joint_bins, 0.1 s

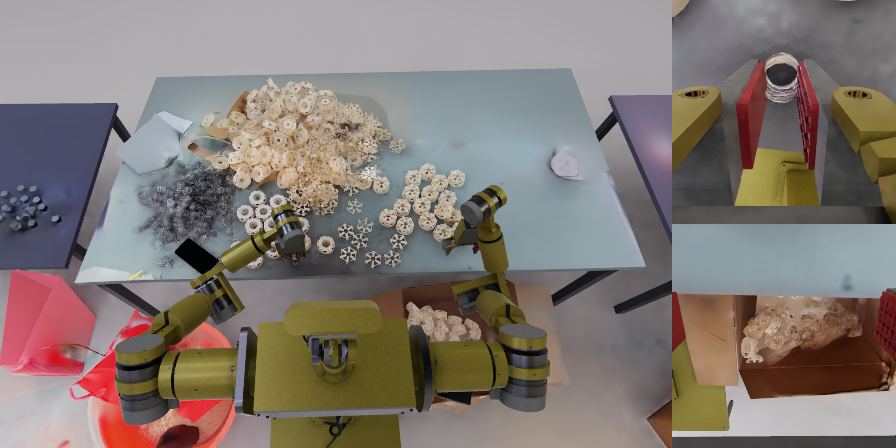R joints -58 83 -109 115 25 -143 -148, 409 -436 124, -2 -1 -100, 2 -100 1, 83. L joints -126 -100 149 -86 -27 111 -74, 434 130 32, 1 -1 -100, 13 -99 1, 15. Camera -118 4 1367, 46 -2 -89, -3 -100 0

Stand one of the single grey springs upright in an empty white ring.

128 128 128 128 128 128 128 255 127 127 127 127 127 131 128 53
